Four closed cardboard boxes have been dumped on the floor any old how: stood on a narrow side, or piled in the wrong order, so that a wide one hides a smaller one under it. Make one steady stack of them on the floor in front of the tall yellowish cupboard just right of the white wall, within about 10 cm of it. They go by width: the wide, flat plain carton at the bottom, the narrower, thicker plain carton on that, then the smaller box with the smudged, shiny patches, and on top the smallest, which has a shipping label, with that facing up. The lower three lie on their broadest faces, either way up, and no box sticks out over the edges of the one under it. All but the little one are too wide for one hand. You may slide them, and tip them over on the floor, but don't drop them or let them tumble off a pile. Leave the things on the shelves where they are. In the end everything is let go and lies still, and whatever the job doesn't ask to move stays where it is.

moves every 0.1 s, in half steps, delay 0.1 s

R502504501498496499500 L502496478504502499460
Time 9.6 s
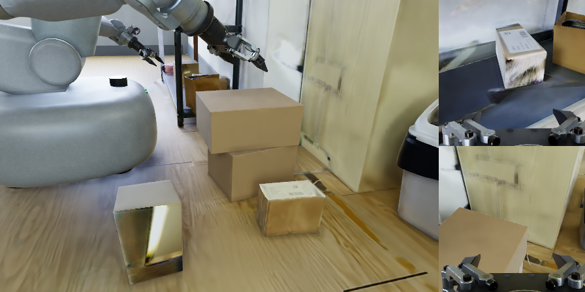C524 R522532431563558552563500422097e386498390 L422569667578560481478497403097e330507598

R501508502496492499500 L503494457509504498460
R502510501496492501500 L504492437511506499460e447484459
R504510501496492501500e511472474 L508486430513508497460e438474459
R504508501496492499500e511468474 L507488419515510500460
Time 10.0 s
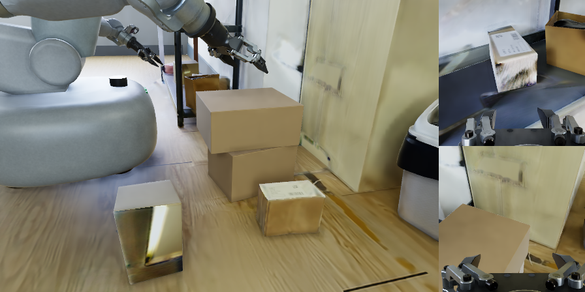C524 R523533432561559554567498426097e387496388 L423568657578561483475505403045e325506591

R501508498496496499500 L506492446509506498460
R502510499496494501500 L507488448509506498471
R503514503494490500500 L508488440513508497485e465482462
R506516502494488500500 L506488423513510497500e459480450
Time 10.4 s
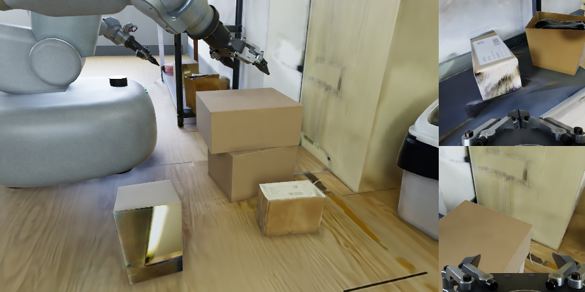C524 R523535432558560555571496429097e389492385 L424566645578561484471513405000e318504583

R504510501496492499500e516472479 L505490448509506498500
R504510499496492499500e516470477 L508490446509506498500
R500514500494488500500 L509488436513508497500
R502516501492488500500 L511488420513510497500
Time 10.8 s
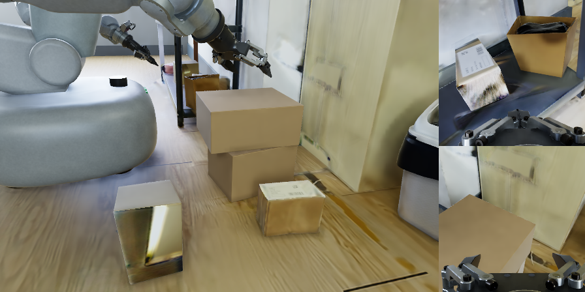C524 R523538433555561557576493435097e393488382 L425565634578561485467520408000e313502575

R504510499494492500500 L509488451507506498500
R504508501496492501500 L511486449507506498500
R504510501494490498500 L512488439509508498500
R504512501492488498500 L515486419509510496500e470470472
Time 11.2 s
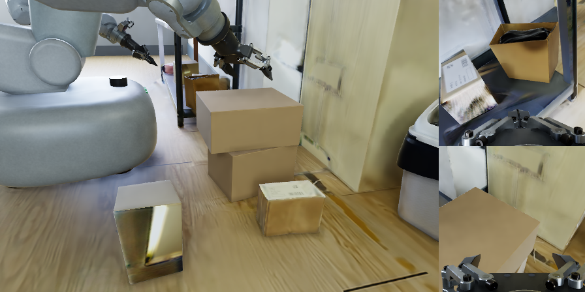C524 R524540433551563558580490440097e396485380 L426563622577562485463526411000e309499568

R502508501496492501500 L511488451507506498500e472468495
R504506499496492501500 L509492449504508499500
R504508501494490500500 L518488441507510498500
R504512499492488500500 L522484423507512496500
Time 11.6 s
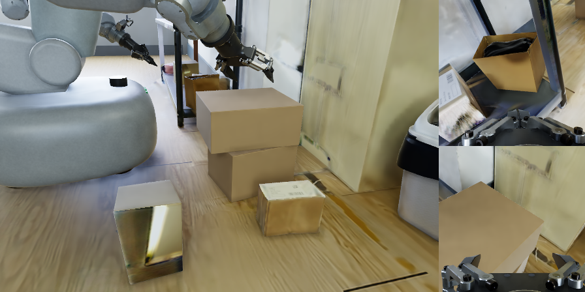C524 R524541433547566559583488446097e399483378 L429561611577561485458531415000e305495565

R502508499494492498500 L513488452505508497500e479470509
R502508499494492500500 L515488452505508497500e478468521
R502508501494490500500 L518492441506512500500
R504508501492488500500 L527486422503514497500
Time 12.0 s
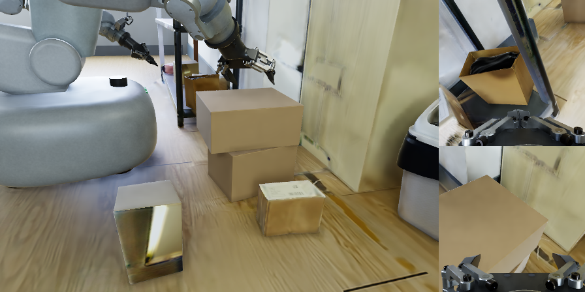C524 R525543434544568559587486452097e403480377 L432560600577561482453536419000e302491565

R502506499494492500500 L519488453501508498500
R501506498494492500500 L518488455502510499500e491482525
R501508498494490500500 L523488444504514499500e491482533
R502508499492488500500 L528484425502516499500
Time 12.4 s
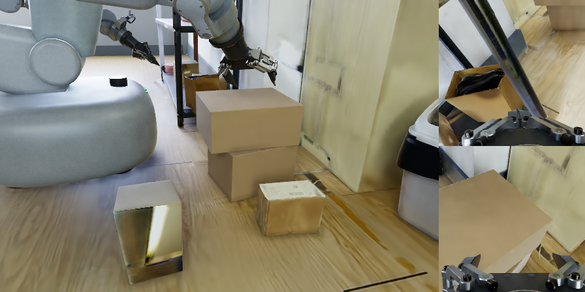C524 R525544434540570559590484459097e407478376 L436557590576561477447538424000e301490566

R502506499494494498500 L519488451501510498500
R502506499494494500500 L524486455501510496500
R500508500492490500500 L531486446501514496500e507506529
R502506499492488500500 L539480432501516496500e512512534
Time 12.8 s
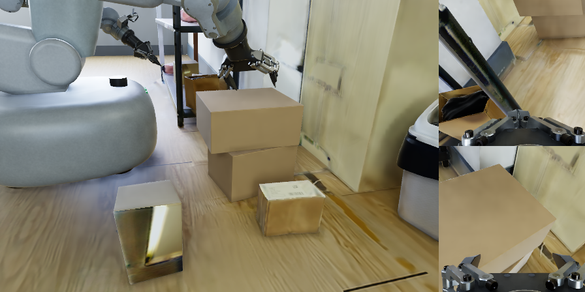C524 R525546434537573558592482465097e410475375 L441555579575560471442539429000e302490569

R502504499494492500500 L524488457501510498500
R502506499494492500500 L524486455499510498500
R500506500492490500500 L529488446501514498500
R501508498492490500500 L537480431501518498500
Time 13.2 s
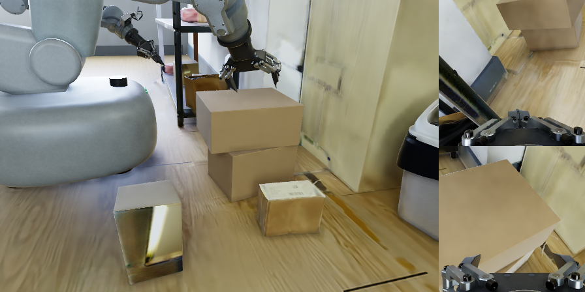C524 R525547434533576557594480472097e414473374 L446553570573559466436540434000e304492574

R501504498494492500500 L522486454501510498500
R501506496494492500500 L524486455501510496500
R502508499492490500500 L529490444502514499500
R502508499492490500500 L539484432503518497500
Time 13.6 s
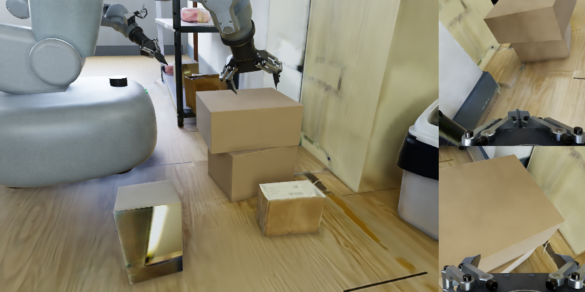C524 R525548434530578555595479478097e417470374 L451551559570559460431541440000e309497577

R501506498494494500500 L526486457501510496500
R501506498494492500500 L526490457502510499500
R501506498492490500500 L534494449504514499500
R501508496492488500500 L544486435505518495500
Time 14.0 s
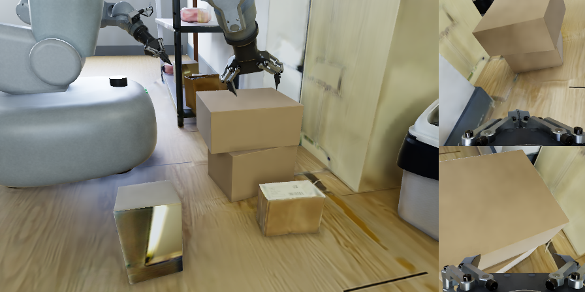C524 R525549434526581553596478485097e420469374 L458549549567559455427544448000e317504581

R501508498492488500500 L543492437507516496500
R501508498491488502500 L545496437509516496500
R501508498491488502500 L547498440509516496500
R503508497492490500500 L548500442512516495500
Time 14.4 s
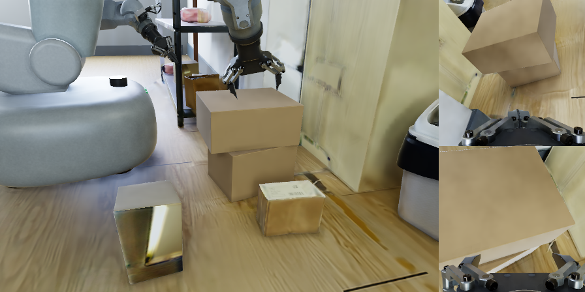C524 R526550434521584550597478495097e424469375 L467548538564560452423549459000e330512584

R500510500492490500500 L550502443514516495500
R499508502492488500500 L550502443514516495500
R499508502494488500500 L554504446514514495500
R500508500494488500500 L555510448516514496500
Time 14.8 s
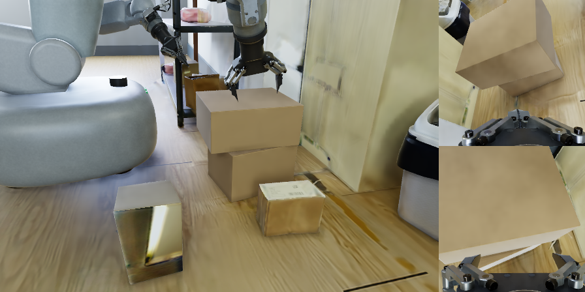C524 R526552434518586547597477504097e427470376 L477549527561563452421556473000e345520585

R500508500491488502500 L555510448516514494500
R502504501496494501500 L533506467509510496500
R501504502496494501500 L533508467511510499500
R501506498494490500500 L547512463518512496500
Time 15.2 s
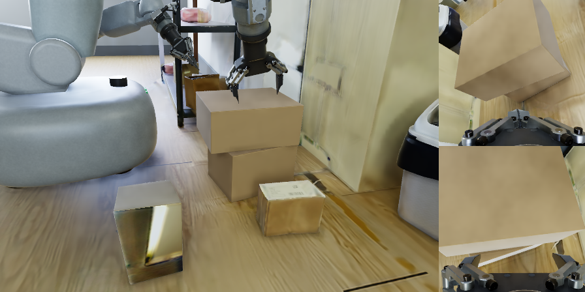C524 R526553433514589544597479511097e429472378 L485551520559566454421560485000e360524584

R501506502494488500500e517496505 L559508449519514492500
R500506500496494501500e512488501 L535510468511508497500
R499504498496496501500 L533510469511508497500e560498509
R501502496496496499500 L537512468515510498500e569496514
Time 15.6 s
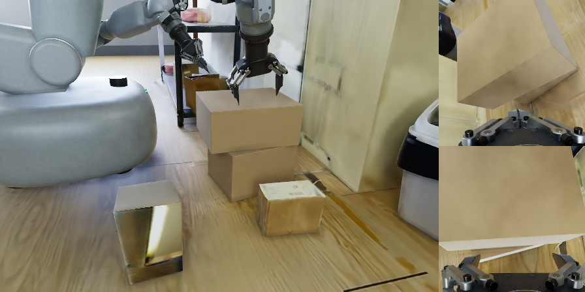C524 R526554434512590541596479518097e432472378 L494552513558569457423564497000e373526583

R501502498498494499500 L542508468514510495500
L532510473511508497500
R500502500498498501500 L525510477509506498500
Re509486498 L514504487504504499500e535492517
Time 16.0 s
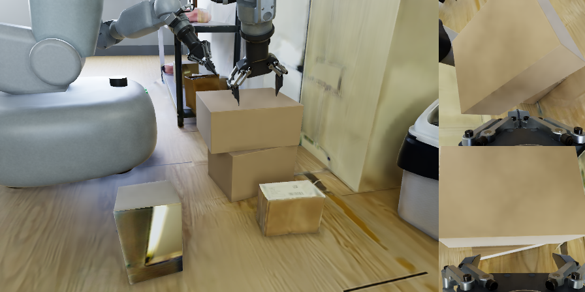C524 R526554433511591540596480521097e432471379 L502553507558570459425566507000e383525584

R502500501498498499500e509484498 L511504490504504499500e531488523
R500502494 L514506495507504498500
R502500499498496499500 L513504489504504499500
L511504488504502499500
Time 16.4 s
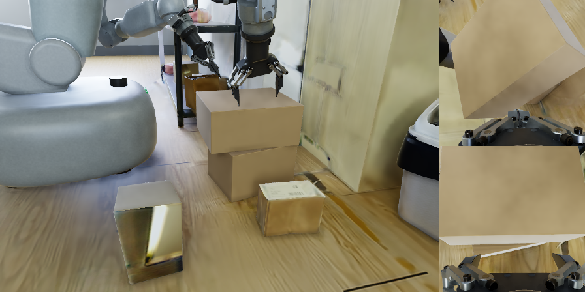C524 R526554433510591540595480522097e433470378 L504554505558571460426566511000e389524586

R502502501498498499500 L511502490504502499500e528490511
R500502500498496501500 L509504488504504499500e529488516
R500500500e509486498 L514504493505504497500
Re507482498 L507504496
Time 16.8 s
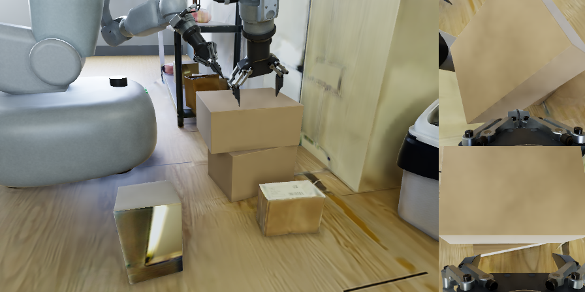C524 R526554434510591540595480524097e434470379 L506554504558572461427567514000e393523587

R496504493
Le508496508
Le508496508
hold
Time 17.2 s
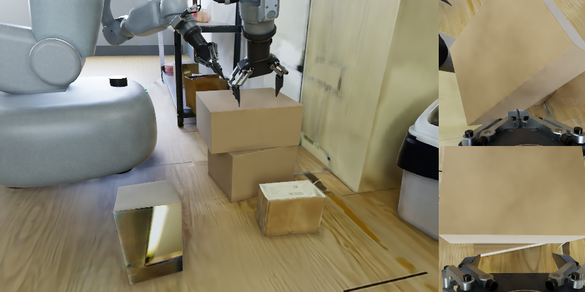C524 R526554433509592539595480524097e435469378 L506554503558572461427567514000e394522587

hold
hold
hold
hold
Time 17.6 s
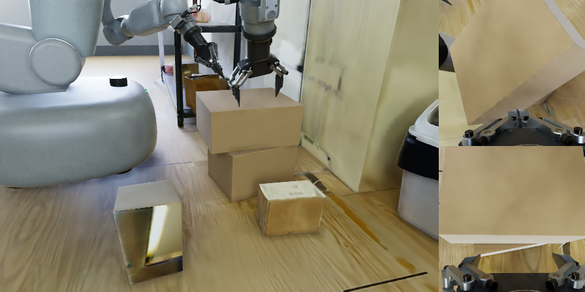C524 R526554433509592539595481525097e435469379 L506554503558572461427567515000e394522587

hold
R501526502 L505522497
R503550505 L510544492
R498570514 L510562486
R495574519 L511566482
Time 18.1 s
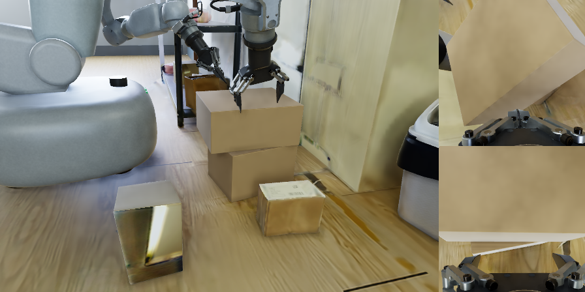C524 R527561433510592538595480524097e436472380 L508560502558571461427567514000e395522586

R491564527 L511556474e520498489
R489554532 L510546470e525496490
R490532539 L512524464
R487518542 L510514461
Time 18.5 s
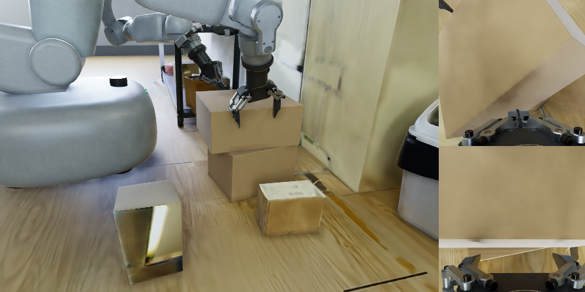C524 R526571439509592538595480524097e437477383 L511569497558572461427567514000e398523584

R488506538 L509504465
R487504534 L507500473e528492495
R488486530 L500480475e530488506
R489468528 L498460477
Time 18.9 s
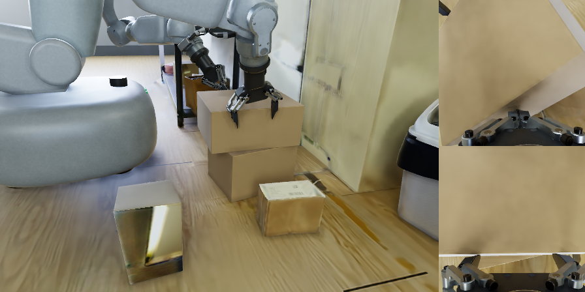C524 R526571441510593536595480523097e437478383 L513570494558573463426566514000e401522582

R489454526 L496444476
R496448524 L500430475495504497500
R497464526 L502446476495504497500
R497482526 L502464478495504497500
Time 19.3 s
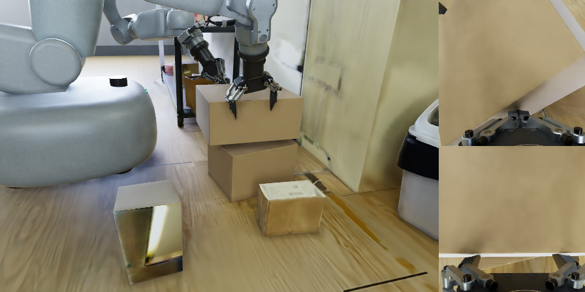C524 R525564441510593536595481523097e436476382 L512564494557573463425565515000e404521583

R493494525 L498478477
R493494525 L498480477
R493494525 L500478477
R493494525 L500478477
R493494525 L500478477
R493494525 L500478477
R493494525 L500480477
R493494525 L500480477
R493494525 L500478477
R493494525 L500478477
R493494525 L500480477
R487492540 L489476493499500498500
R479490555504494499500 L480474511
R470488573502492499500 L468472529502498499500
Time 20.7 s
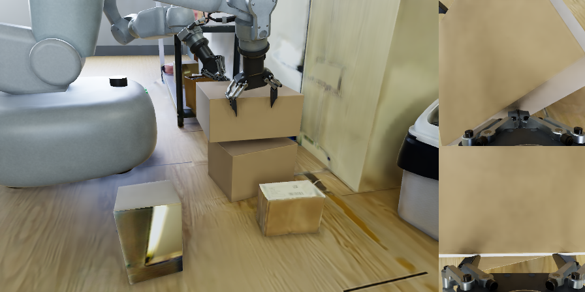C524 R524563444510593537595481524097e436475382 L511563497557574465425565514000e403520586

R464488582502492501500 L461470537502496499500
R467488578502492501500 L469468533503496497500
R468490581502492499500 L468474535502496499500
R467490586502492499500 L468474541502494499500e456508511
